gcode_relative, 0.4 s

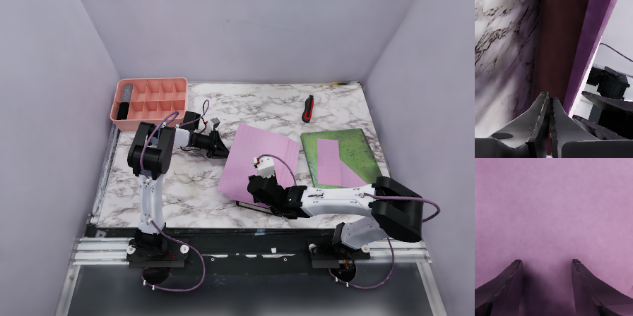R 206 -40 77, 77 24 -59, 32 -95 2, 39. L 352 66 50, 2 -92 -39, 5 -39 92, 0. Camera -175 52 946, 49 -2 -87, -1 -100 1

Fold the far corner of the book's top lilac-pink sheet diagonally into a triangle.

T1 G91 G1 X0.5 Y0.8 Z1.2 A-0.2 B-0.3 C0.1 S38.7
T2 G91 G1 X-12.3 Y-16.4 Z30.3 A0.0 B-0.1 C-0.2 S0.0
